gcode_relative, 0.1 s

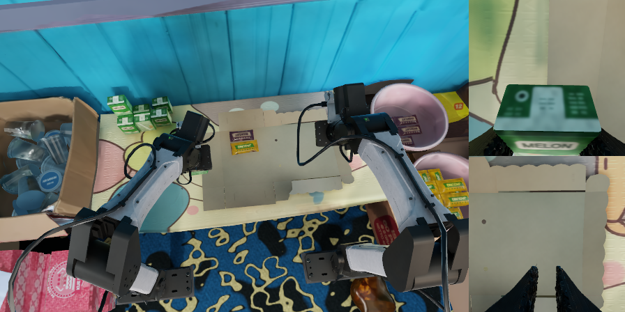R 345 -253 134, 39 -1 -92, -3 -100 0, 18. L 324 116 70, 23 -6 -97, 1 -100 6, 49. Camera 33 24 872, 35 -2 -94, -10 -99 -2

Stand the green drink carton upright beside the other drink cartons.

T1 G91 G1 X0.0 Y0.0 Z0.0 A0.0 B0.0 C0.0 S18.8
T2 G91 G1 X8.9 Y24.2 Z1.3 A0.3 B-6.6 C0.5 S44.0
